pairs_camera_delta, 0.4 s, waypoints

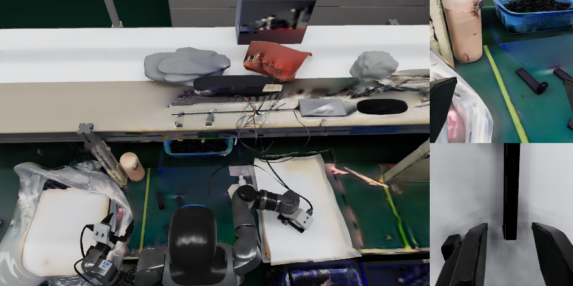R 287 306 1053, 15 63 76, -63 65 -42, 32. L -331 272 941, 31 -65 70, 95 23 -21, 82. Camera 1101, 1 -51 -86

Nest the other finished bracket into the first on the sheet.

R: position x=-1 y=+0 z=+2 rotation rx=+0.7 ry=+0.0 rz=+0.6 grip=+1 | L: position x=+0 y=+0 z=+0
